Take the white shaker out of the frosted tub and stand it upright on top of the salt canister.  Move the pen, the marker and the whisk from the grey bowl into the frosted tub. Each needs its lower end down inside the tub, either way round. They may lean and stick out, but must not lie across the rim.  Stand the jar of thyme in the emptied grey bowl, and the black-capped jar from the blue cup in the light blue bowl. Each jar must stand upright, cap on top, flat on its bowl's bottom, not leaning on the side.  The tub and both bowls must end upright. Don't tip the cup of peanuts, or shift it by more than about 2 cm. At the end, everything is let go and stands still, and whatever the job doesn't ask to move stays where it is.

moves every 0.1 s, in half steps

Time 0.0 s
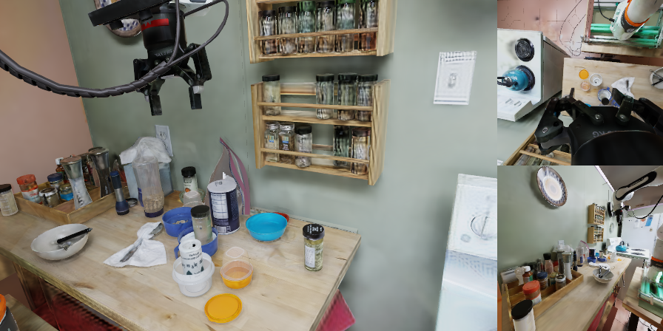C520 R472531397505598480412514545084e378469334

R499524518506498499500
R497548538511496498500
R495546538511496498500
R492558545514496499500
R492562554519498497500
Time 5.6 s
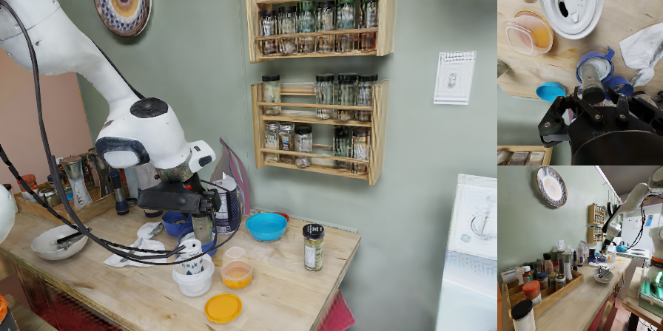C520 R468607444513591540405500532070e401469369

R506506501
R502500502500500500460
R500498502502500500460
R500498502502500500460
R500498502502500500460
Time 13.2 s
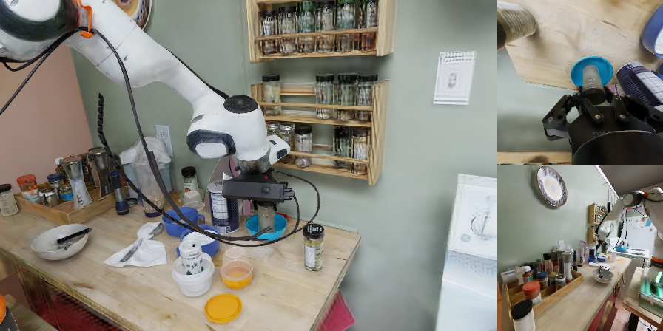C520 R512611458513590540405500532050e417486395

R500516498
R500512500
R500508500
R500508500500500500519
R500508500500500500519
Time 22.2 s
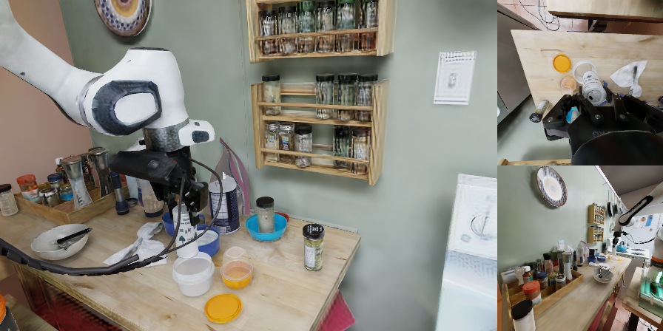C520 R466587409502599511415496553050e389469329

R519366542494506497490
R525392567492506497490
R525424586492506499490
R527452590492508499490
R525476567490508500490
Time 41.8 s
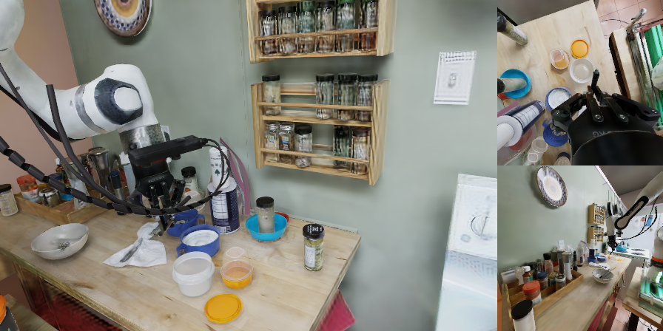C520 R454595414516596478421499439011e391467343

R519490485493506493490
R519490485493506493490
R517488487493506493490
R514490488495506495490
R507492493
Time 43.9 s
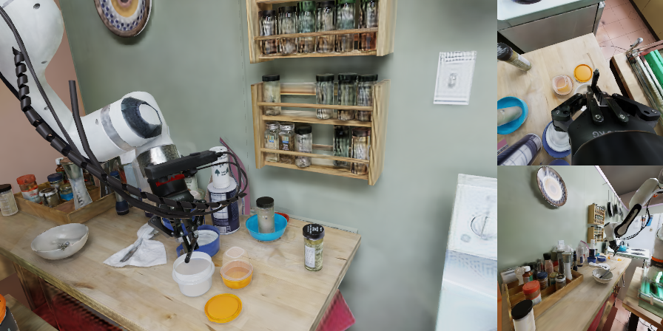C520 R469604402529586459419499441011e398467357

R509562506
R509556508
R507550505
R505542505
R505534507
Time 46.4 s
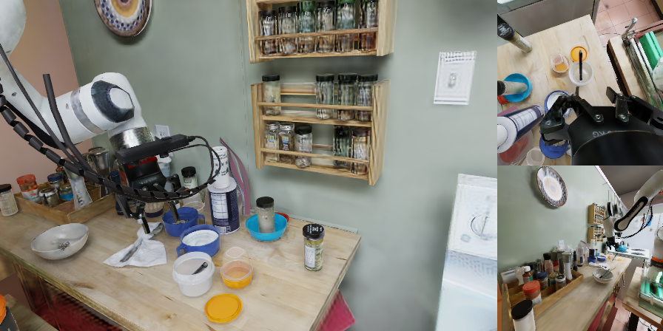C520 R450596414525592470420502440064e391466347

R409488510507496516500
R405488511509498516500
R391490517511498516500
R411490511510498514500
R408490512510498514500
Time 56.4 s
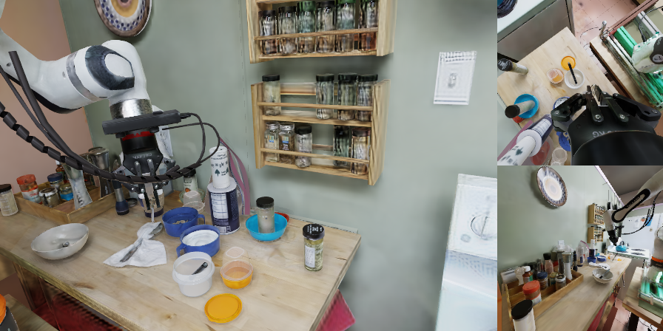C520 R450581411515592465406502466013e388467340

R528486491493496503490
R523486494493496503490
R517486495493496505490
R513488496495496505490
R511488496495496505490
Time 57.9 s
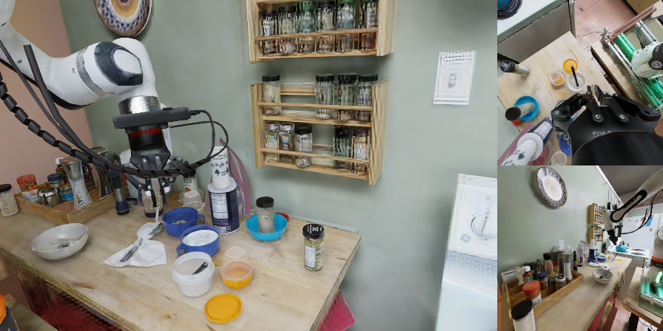C520 R453579410514591461407499465013e390467343

hold
R521500483498498498490
R546502470495494495490
R569502453489490492490
R583504444485486491490
R585508444483486491490
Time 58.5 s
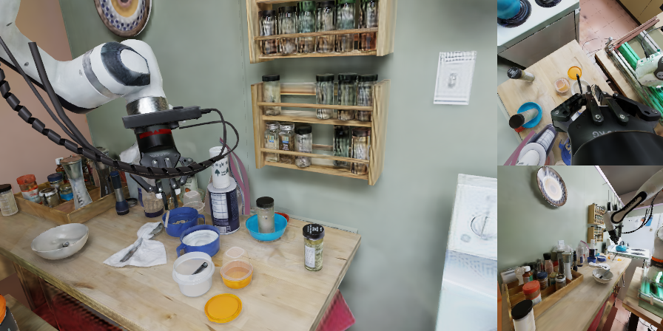C520 R462579404518589457408500461013e391467343

R587514446483486491490
R586520448483484491490
R590526451483482491490
R566524469489486494490
R551548479492490497490
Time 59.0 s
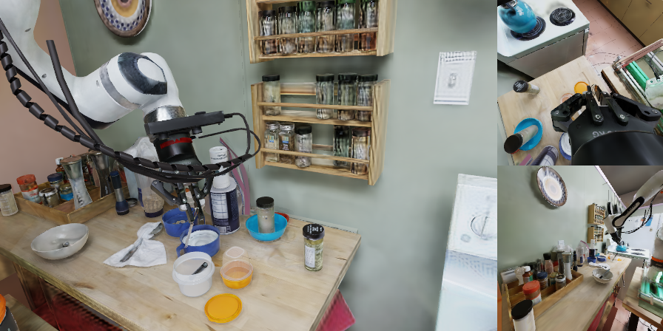C520 R476581394525582449411499455013e393467347

R539570489496490497490
R532568493498492498490
R521576494498494498490
R513576498
R506570501
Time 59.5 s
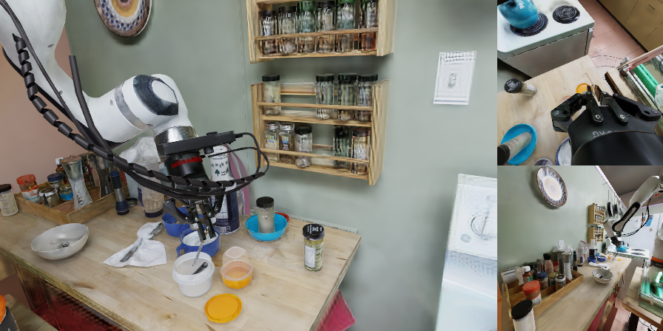C520 R480591393527581448413497451013e398467355

R504564501
R502552500505500497490
R502542500507500497490
R502530500507500495490
R502520498507500495490
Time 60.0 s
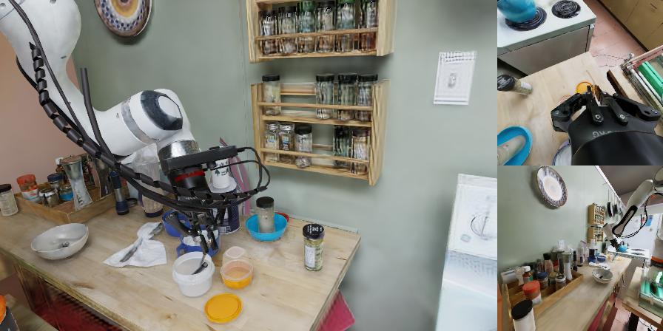C520 R480598393527581447413497451013e401468360

R500514498507502495517
R500512500507502497517
R498512500507500497517
R498512500507500497509
R498512500
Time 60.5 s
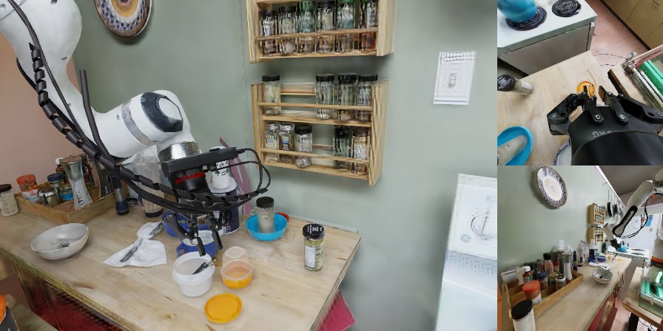C520 R481599393528581449413499451030e401468360

R496508497
R490474510
R486444522
R463430534
R442424540502500502500
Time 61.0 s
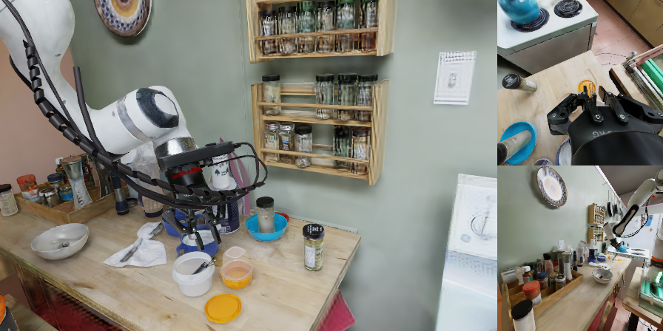C520 R479595395530582450413501450030e399467357

R423432545503502505500
R409452545506500509534
R399472543508500512534
R394486538508498514531
R415492523506500511522
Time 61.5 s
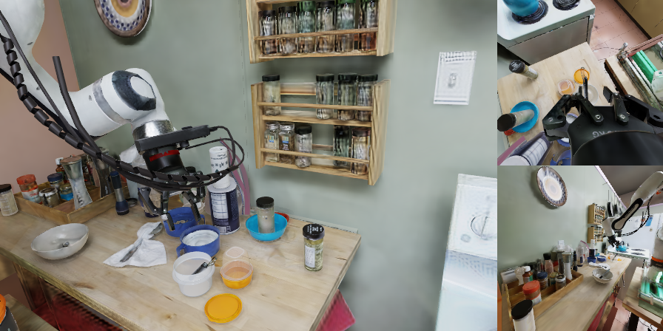C520 R466590405528585455414502449056e393466351

R413496523506500511513
R408498524508500512500
R397502532512500514500
R414500525510500512500
R414500529510498512500
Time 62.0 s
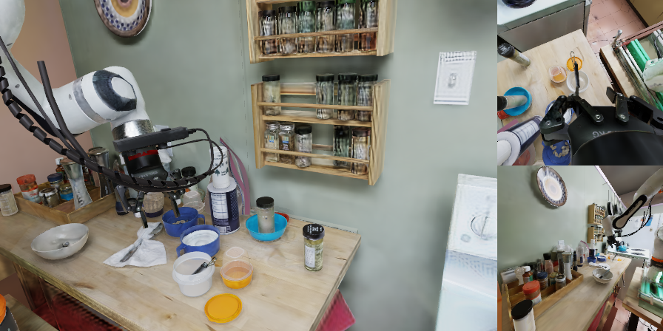C520 R452591410525588460415500448064e390466347

R409502533512498512500
R400506539516498513500
R415504532514498513500
R413504531514498513500
R409504534516498513500
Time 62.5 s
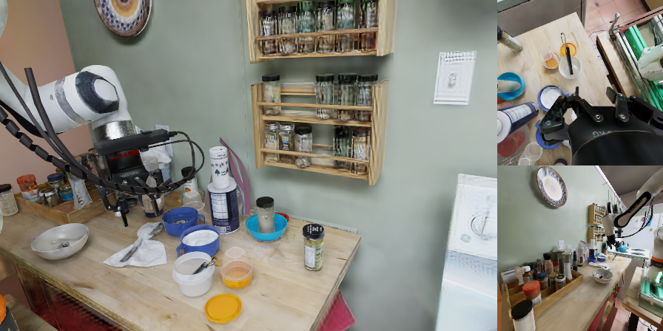C520 R439592416521592467416500446064e389467344

R399506541516498515500
R415502532512498512500
R413502531514496513500
R411504535516496513500
R400506539518496515500
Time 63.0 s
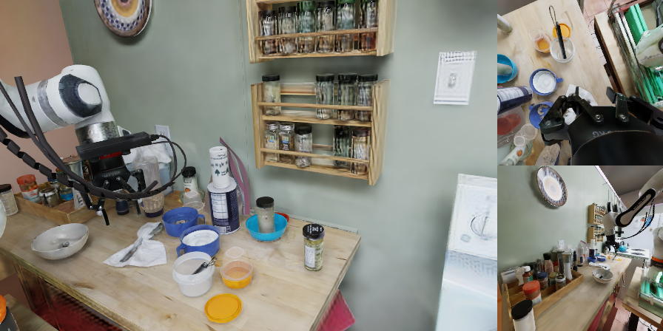C520 R426594422517596476417500444064e388467341

R415504530512498512500
R414502529512498512500
R409504533514498513500
R398506539516496515500
R415502530512496512500
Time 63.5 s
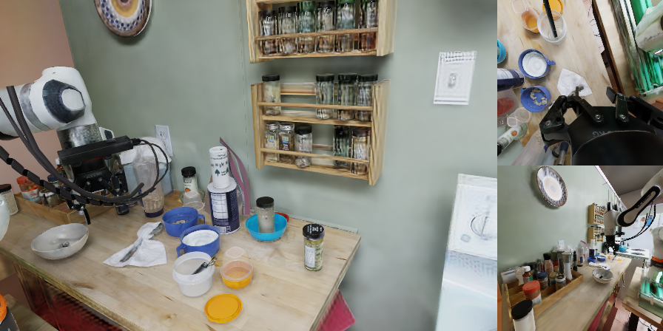C520 R412596429512598484418501443064e388467340

R414504529512498512500
R409504533512498514500
R398506537514498515500
R415506530510498512500
R415512530508496512500
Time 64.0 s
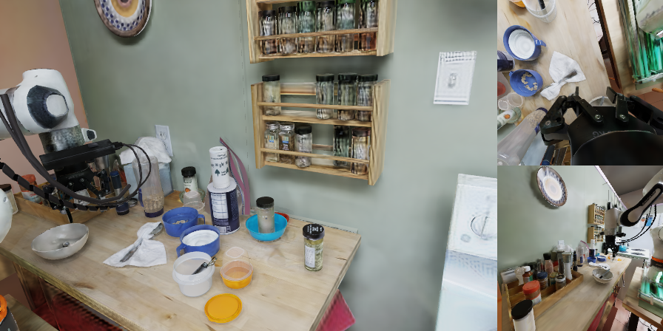C520 R399597435507599492419502441064e388467340

R413518533508496512500
R406522538508498514500
R417522532506498511500
R426526527505498509500
R437526523503500509500
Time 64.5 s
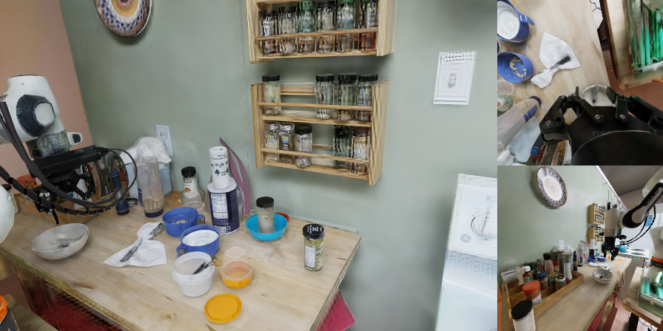C520 R387600440504600499420502440064e388467344

R442526520501500508500
R446524519499500508500
R452520518499500506500
R456516517499500506500
R460514517499500506500
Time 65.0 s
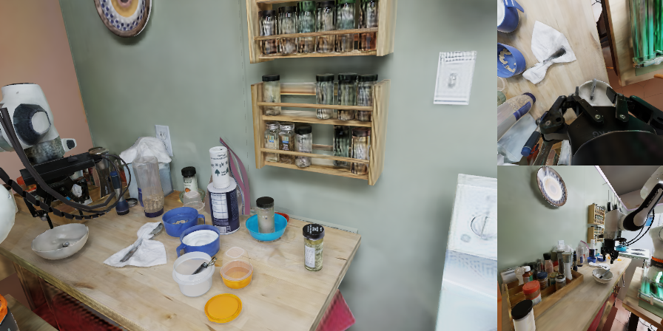C520 R381604442503600501420502440064e387466349

R461512515499500506500
R463510516497500506500
R463510516497500506500
R467508514497500506500
R469506513497500506500
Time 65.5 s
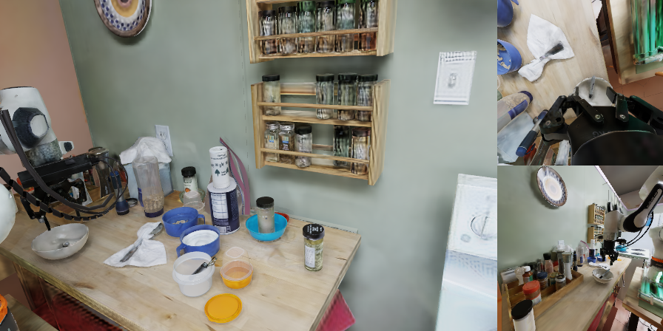C520 R379606443502600501420502439064e387466352

R474504512497500506500
R476502510
R476500508
R478500508
R481500507
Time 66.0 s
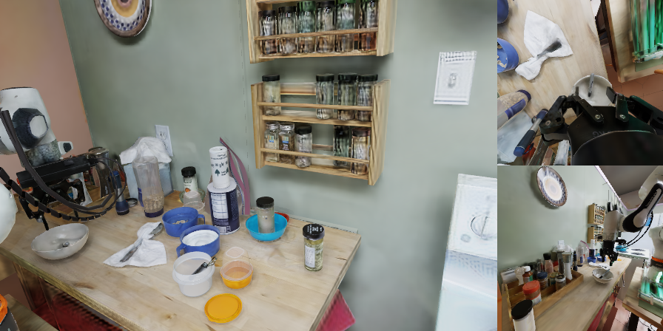C520 R377606444501600501420501440064e387466353

R489500504
R496500501
hold
R503500496
R503498494
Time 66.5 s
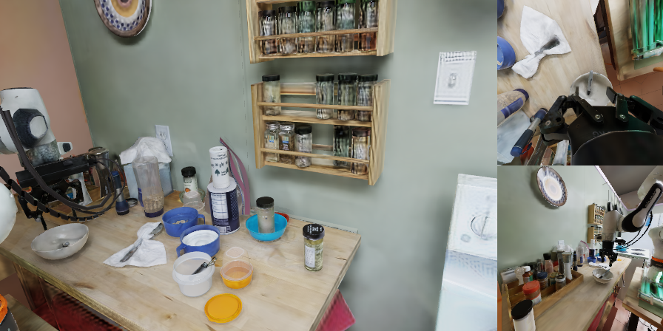C520 R375606445500600500420500440064e387466355

R503498494
R503498496
R502496498
R502496498
R502496498
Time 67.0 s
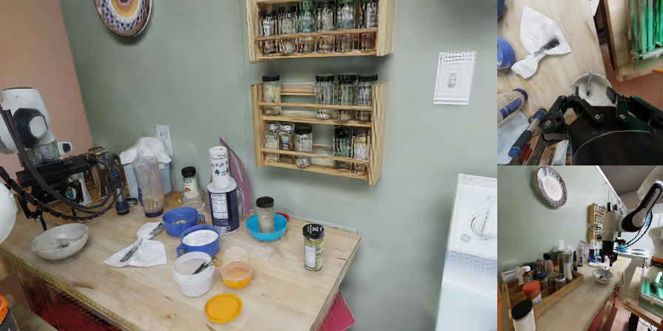C520 R375606445500600499420499439064e387466355

R502498498
R502498498
R502498498
R502498498
R502498498
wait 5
R500530498500500500464
R500558498502498500464
R500576502502498500466
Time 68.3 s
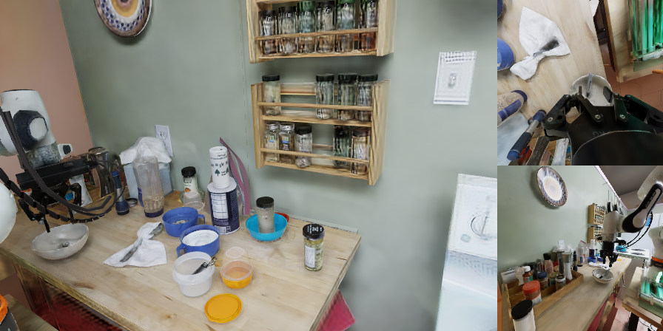C520 R376608443500600499420499439047e387467356

R499586506502498500477
R500580510500498500486
R500568514
R501552516
R501542518
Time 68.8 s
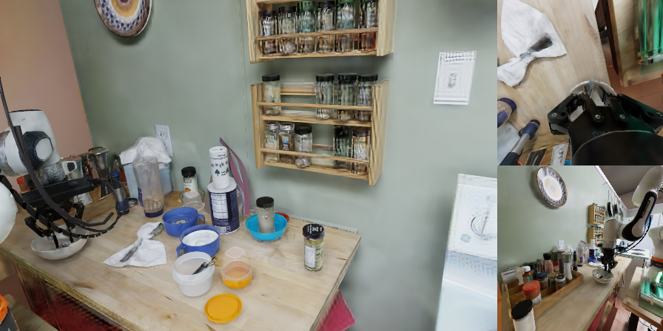C520 R376619442499600498420498440028e386468366

R501528518
R501520518
R500514520
R500512520
R501510518505498497472
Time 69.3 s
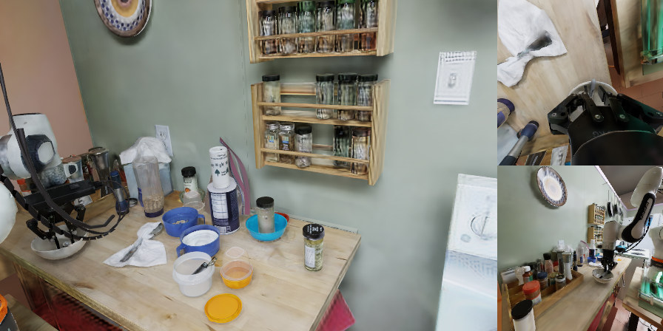C520 R376621443499600499421499439026e386468368

R500512514502498498472
R498510510502500498475
R495506505500502500485
R496504501500504500488
R496504497500504500488
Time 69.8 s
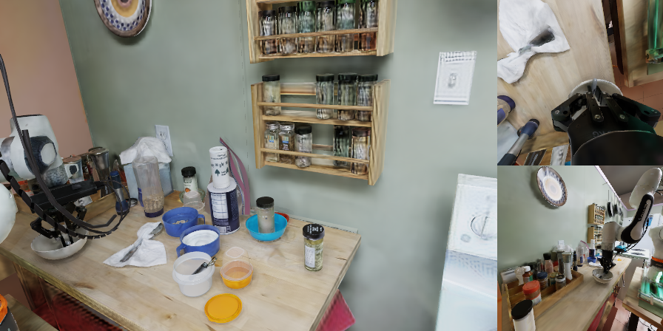C520 R376622445500600500421500438011e386469370

R496472497500502500488
R498440498
R512398492498500498490
R526358482495498495490
R548360470495496495490
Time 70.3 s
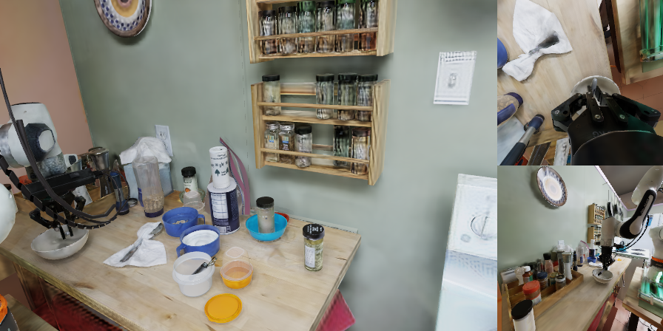C520 R377612446501600498421500439011e386468363

R567378457495492495490
R580406447495490495490
R568438449494490497490
R569458445492488497490
R571468444491486494490
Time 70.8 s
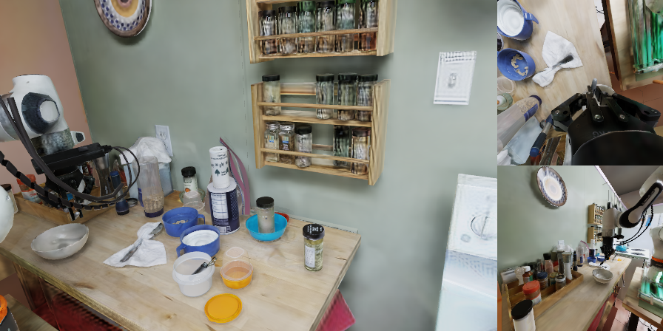C520 R390599441506600495422502437011e388466347

R582472441491486494490
R566474449492488497490
R568476447492488497490
R573478446492486497490
R582480441491486496490
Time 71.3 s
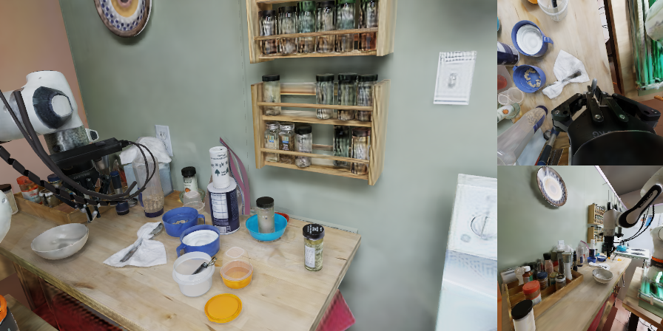C520 R405598435512599491425503434011e388467343

R566482449492488499490
R566482447492488499490
R568484447491486496490
R577484443491486496490
R560484450492488497490
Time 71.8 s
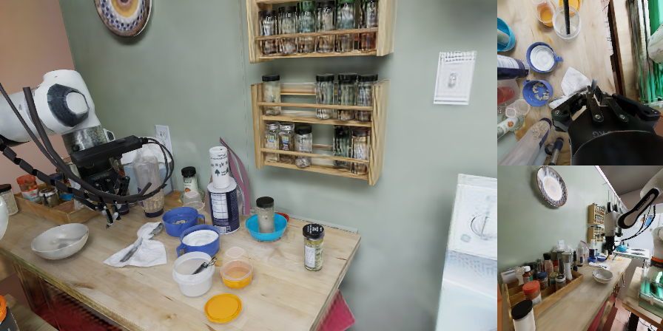C520 R420597429517598486428503431011e388467341

R562484448492488499490
R566484447491486496490
R575484444491486496490
R559484452492488499490
R562484450492488499490
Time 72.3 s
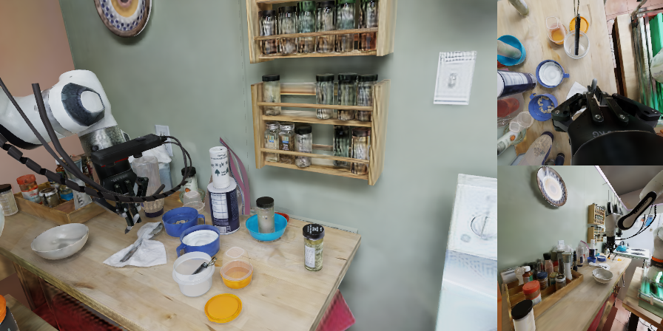C520 R434596423522596483431503428011e388467340

R564484450492488499490
R572484448490488498490
R559486454492490499490
R552486458494490501490
R544488467494490501490
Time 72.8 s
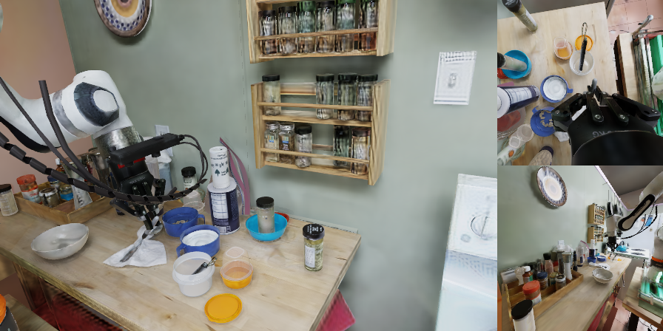C520 R446596416526594479434502425011e388467340

R540488471496490501490
R535490476496492501490
R528490481498492502490
R523492486497492504490
R518492489499492504490
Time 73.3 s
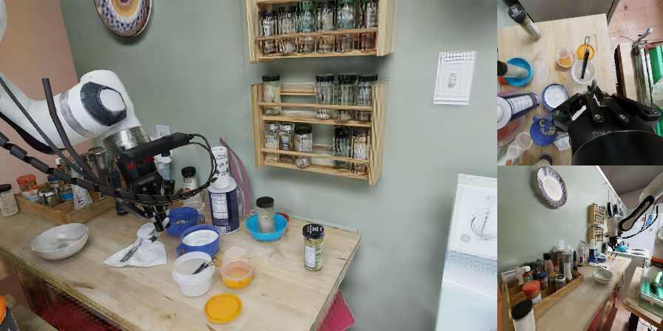C520 R453595412528593477435501424011e388467340

R518494491499494504490
R518494491499494504490
R518494491499494504490
R514496492499494504490
R509496495499494504490
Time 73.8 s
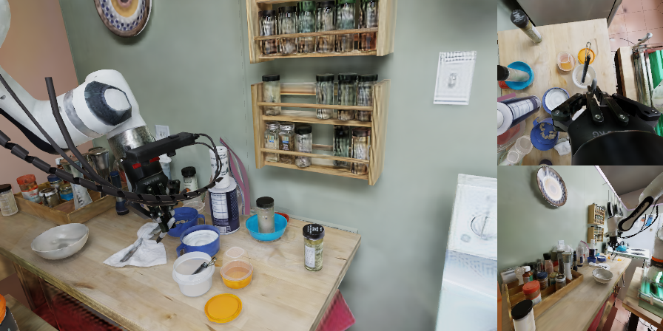C520 R456594411529593476435501424011e388467340

R502496498501494504490
R500496500501494504490
R500496500501494504490
R500496500501494504490
R498496500501494504490
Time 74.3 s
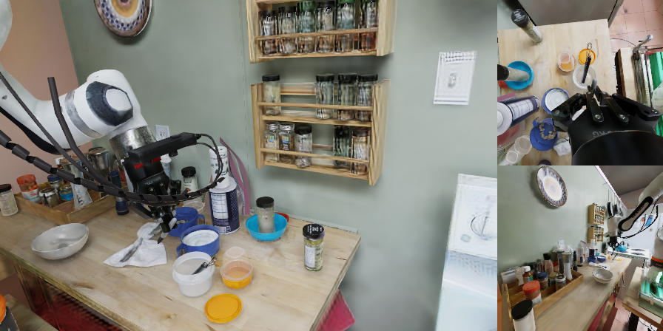C520 R457595411529593477437500423011e388467340

R496496499
R494496501
R492496501
R492496501
R492498501
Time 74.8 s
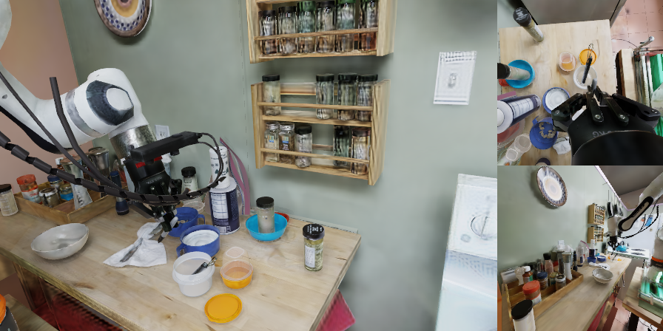C520 R457594411529593478438500421011e388467340

R492500499
R492502497
R492502497
R494502497
R496502497
